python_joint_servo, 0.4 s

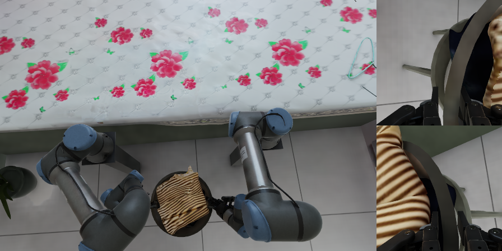R joints 85 -152 -122 -30 60 196, -284 -130 -277, 52 46 -72, -3 -83 -56, 25. L joints -228 -159 -135 30 114 -140, -281 199 -279, 21 -35 -91, 1 -93 36, 26. Camera -288 -22 1106, 32 -1 -95, -8 -100 -1
right.servo_j([1.486, -2.651, -2.123, -0.528, 1.043, 3.412])
right.gripper.move(0.025)
left.servo_j([-3.972, -2.784, -2.361, 0.519, 1.982, -2.444])
left.gripper.move(0.026)

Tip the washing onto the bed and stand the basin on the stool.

right.servo_j([1.492, -2.663, -2.139, -0.498, 1.022, 3.412])
right.gripper.move(0.026)
left.servo_j([-3.973, -2.806, -2.353, 0.558, 1.995, -2.443])
